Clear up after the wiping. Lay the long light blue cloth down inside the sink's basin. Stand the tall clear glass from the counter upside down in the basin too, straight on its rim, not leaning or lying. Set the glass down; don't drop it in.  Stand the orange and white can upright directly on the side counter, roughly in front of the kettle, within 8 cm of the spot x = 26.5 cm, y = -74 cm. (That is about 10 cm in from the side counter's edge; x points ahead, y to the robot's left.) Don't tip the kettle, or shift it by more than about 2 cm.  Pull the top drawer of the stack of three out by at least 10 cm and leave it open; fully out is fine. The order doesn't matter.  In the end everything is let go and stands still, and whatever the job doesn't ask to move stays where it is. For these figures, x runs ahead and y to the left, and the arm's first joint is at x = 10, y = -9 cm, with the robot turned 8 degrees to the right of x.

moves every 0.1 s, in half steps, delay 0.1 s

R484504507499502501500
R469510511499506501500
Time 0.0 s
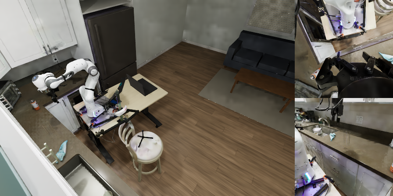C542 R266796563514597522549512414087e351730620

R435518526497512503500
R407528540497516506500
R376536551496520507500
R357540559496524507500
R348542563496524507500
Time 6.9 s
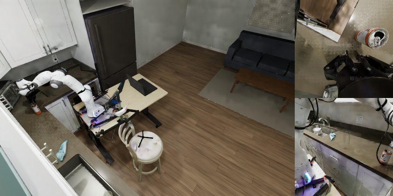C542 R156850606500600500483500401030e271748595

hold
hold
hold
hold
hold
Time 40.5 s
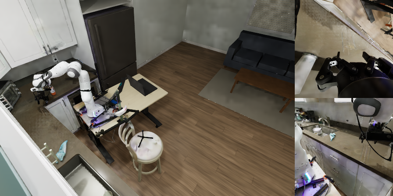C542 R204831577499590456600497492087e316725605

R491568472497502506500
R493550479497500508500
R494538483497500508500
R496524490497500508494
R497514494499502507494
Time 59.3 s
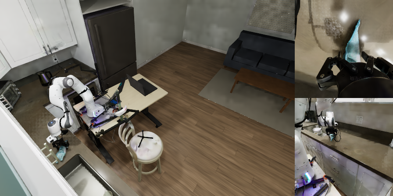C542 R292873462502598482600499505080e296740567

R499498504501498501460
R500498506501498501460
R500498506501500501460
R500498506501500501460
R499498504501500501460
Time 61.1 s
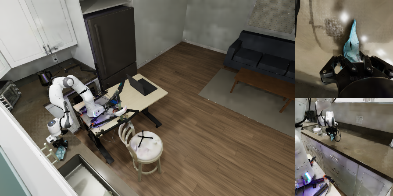C542 R292872463501598483600500505059e297739568

R513398490500492500490
R535394467500482500490
R551400446500474503490
R575422416500464500490
R593444395500458497490
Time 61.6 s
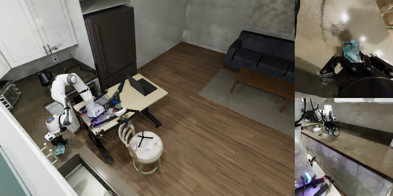C542 R297856459500599483599502512059e303735571

R604462378500454494490
R608476365499452493490
R605490357500452492490
R600500354500454492490
R596510350501454493490
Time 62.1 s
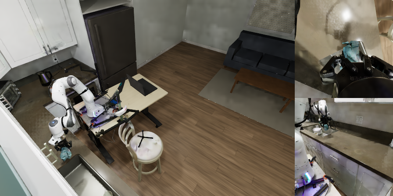C542 R318846441503599484593503537058e304740562

R597518348501456493490
R593532353501458493490
R588546357501462493490
R567582378501468496490
R546612397501474496490
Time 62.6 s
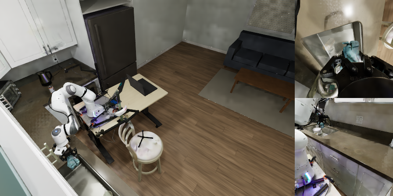C542 R338845420508599486580502560058e305756543

R521656425501484496490
R501684448501490496490
R490700462500494497490
R490706468497496497490
R491702472494496497490
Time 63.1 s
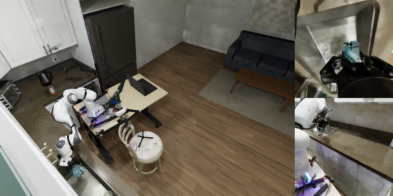C542 R344870412510599489575499566058e309774531

R496700473494496497490
R497682475494496497490
R497666475496496499490
R496640476494498500490
R496620476494498500490
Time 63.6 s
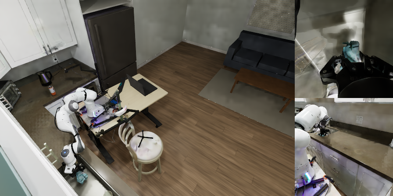C542 R344900411511599490575498566058e310790525

R496596479494498500490
R494580480494496500490
R491560483494496500490
R491548486494496500490
R490540487496496501490
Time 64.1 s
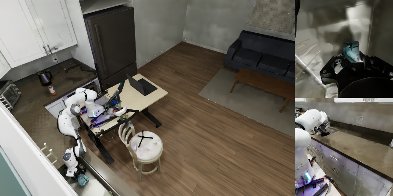C542 R344911410512599489575498566058e312799523

R491536489496496501490
R493536490
R494536494
R496534496
R496524496
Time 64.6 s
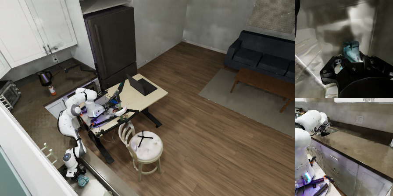C542 R343914409512599489575499567058e313802523

R499512496
R499502496
hold
hold
hold
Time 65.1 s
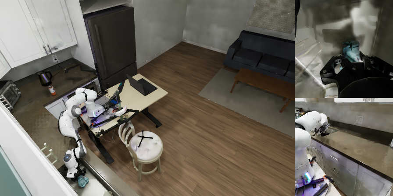C542 R343916408512599488574500567058e313804523

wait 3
R500502503
R500502503
R499502504
R499502504
R500500500
R500498497
R500498497500500500526
R500498497500500500526
R499498499500500500526
R500496497500500500518
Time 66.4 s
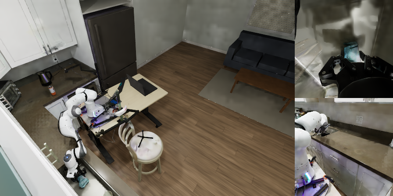C542 R343916408512599487574500567071e313804523

R503490494500500500508
R503488494
R504490496
R504494501
R501496504
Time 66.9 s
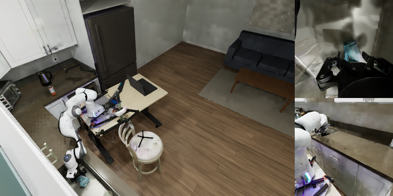C542 R343916407511598487574501567084e314805523

R500498506
R500498506
R500498506
R500480506
R499462507
R497424508
R496394513
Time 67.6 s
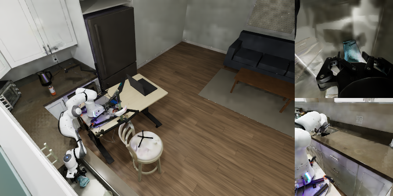C542 R343914407511598486574501567084e314803523

R494358523
R494338531
R492326540
R492322545
R488330561507500501500
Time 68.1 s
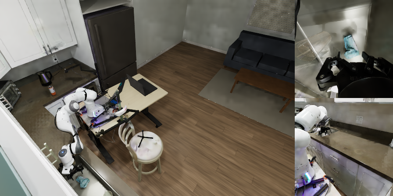C542 R342888405512598485574501567084e311788526

R485340575508500503500
R478372605513498507460
R471398632517494508460
R464438661520492511460
R457466680521490513460
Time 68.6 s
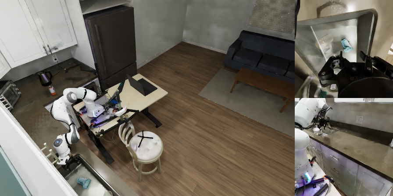C542 R340861415510599490573499569065e307767535

R453488693523488514470
R453498698523488517481
R456500701523488517491
R458500701520488517500
R463502702517490517500
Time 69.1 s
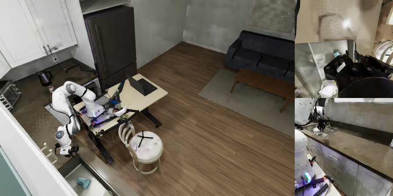C542 R333859443503600505567494574030e305750549

R466506702514492517500
R474512700509496517500
R481520695503496514500
R482532691497498517500
R478540687496500521500
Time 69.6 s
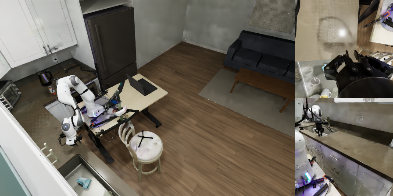C542 R330862476496599516564490576030e311736565

R465556674494502528500
R457566663496502533500
R447580639496504538500
R440590618496504544500
R440600598496504547500
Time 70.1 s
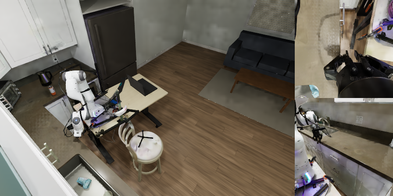C542 R325874506479596520563498577030e323729577

R448608586496506541500
R445604578489508537500
R435596577482508535500
R420570570469508534500
R408548567461506531500
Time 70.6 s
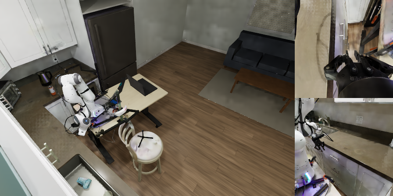C542 R310890522452586515561521577030e315733569

R408528561455504528500
R414516558455502526500
R431510550460502520500
R445506544465502516500
R466504534473502510500
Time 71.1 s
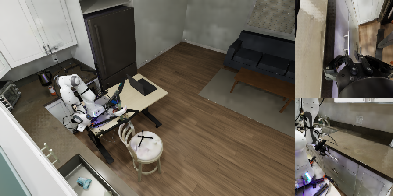C542 R291896532436576496554549568030e311735566

R479506530479502507500
R494506523487502501500
R503506517492502500500
R509506514494502497500
R511506514
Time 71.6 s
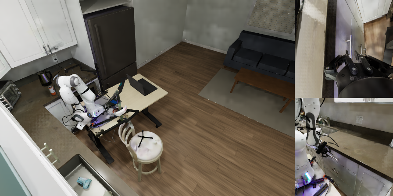C542 R285896534431572489551558563030e310736566

R513506513
R511506514
R513506513
R509504508
R506502506
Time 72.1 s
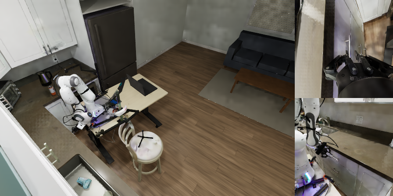C542 R286896535432572488552559562030e310736566

hold
hold
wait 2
R487512499
R473522499
R460536497
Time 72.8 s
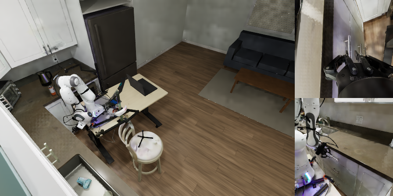C542 R286897536432572487552559562030e309736566

R452550495
R456550493
R462546493
R476534493501502501493
R484522493501502501493
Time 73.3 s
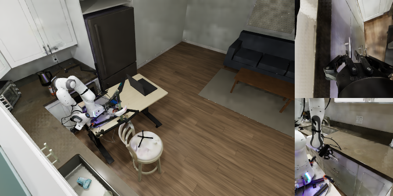C542 R279903536433573487552558562029e303740562

R490512493500502503495
R490506493
R489504494
R490504496
R493504496
